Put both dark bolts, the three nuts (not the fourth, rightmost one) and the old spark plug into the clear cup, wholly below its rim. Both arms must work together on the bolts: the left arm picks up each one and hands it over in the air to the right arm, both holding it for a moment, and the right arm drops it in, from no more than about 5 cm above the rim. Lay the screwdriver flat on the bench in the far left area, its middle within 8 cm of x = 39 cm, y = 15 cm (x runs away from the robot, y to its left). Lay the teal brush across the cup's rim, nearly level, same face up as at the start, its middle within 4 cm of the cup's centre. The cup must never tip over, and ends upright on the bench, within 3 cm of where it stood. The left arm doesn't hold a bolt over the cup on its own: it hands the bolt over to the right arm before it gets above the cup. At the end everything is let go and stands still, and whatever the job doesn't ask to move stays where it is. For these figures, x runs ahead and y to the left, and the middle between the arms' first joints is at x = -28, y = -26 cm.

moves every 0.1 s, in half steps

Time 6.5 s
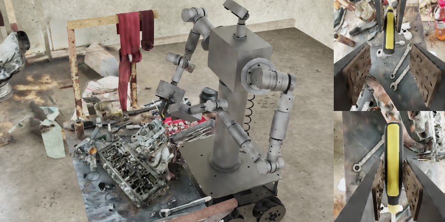C534 R491785660461576449423442473018e536774776 L499780648439559553578556527039e599766540

hold
hold
hold
L490508509
L479516518
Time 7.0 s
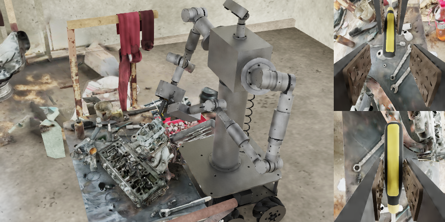C534 R491785660461576448423442473018e536774776 L497781650439559553578556527039e598767541

L476518519
L476518519
L482514515
L490508511
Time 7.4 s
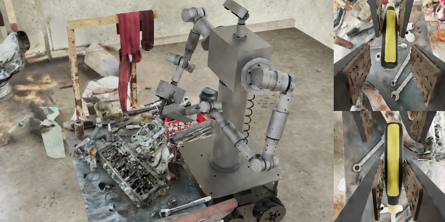C534 R491785660461576448423442473018e536774776 L493785653440559553578556526039e595767544

L496504505
hold
hold
hold
L500500500499500502461
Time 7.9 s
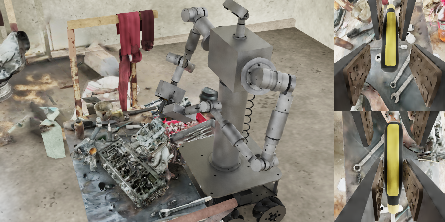C534 R491785660461576448423442473018e536774776 L493784654439559554578556527029e594768544

L500500500500500500461
L500502500500500500481
L498500499499500502482
L500500500500500500482
L500500500500500500482
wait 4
R500500500500500500518
R500500500500500500518
